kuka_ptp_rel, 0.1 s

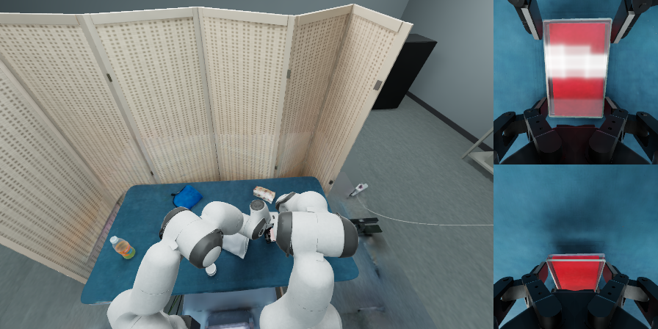R joints 1 16 -13 -141 42 145 -6, 447 -307 44, 1 34 -94, -100 -4 -2, 76. L joints -36 37 -10 -114 -12 159 9, 441 -218 17, 0 -24 -97, -100 -7 2, 73. Camera -83 -70 1144, 70 -2 -71, -2 -100 1

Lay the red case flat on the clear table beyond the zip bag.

R: PTP_REL {A1 0.13, A2 -0.43, A3 -0.18, A4 -0.14, A5 -0.50, A6 -0.20, A7 0.50}
R: GRIP(41.2)
L: GRIP(32.6)
